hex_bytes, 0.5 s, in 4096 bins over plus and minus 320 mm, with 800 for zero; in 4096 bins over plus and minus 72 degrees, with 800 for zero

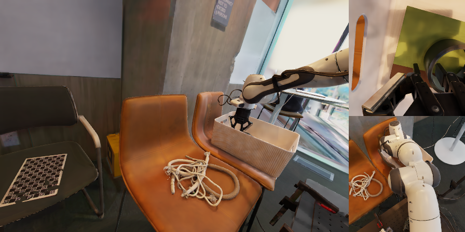R 446 368 755, 3 100 -1, 87 -3 -50, 32. Camera 398, 7 39 92, 99 -16 0

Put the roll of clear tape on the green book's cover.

7E986058B800800800A0D
